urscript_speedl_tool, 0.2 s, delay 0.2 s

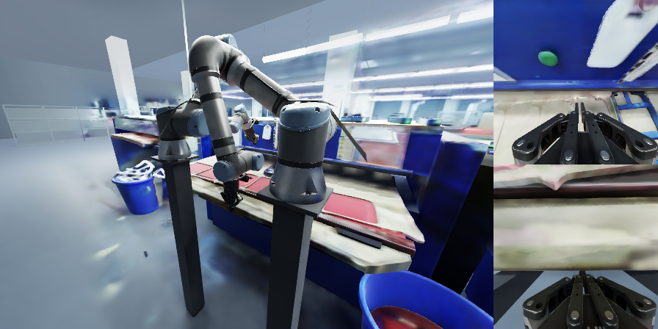R -73 464 729, 0 100 -1, 80 0 -60, 1. L 62 240 1295, 35 81 46, 80 0 -60, 8. Camera 488, 0 30 95, 100 0 0

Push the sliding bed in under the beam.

speedl(in_tool([0.169, 0.000, 0.001, 0.00, 0.00, 0.00]), a=5) # right
rq_move(252) # right
speedl(in_tool([0.065, -0.045, -0.003, 0.01, 0.06, 0.01]), a=5) # left
rq_move(255) # left
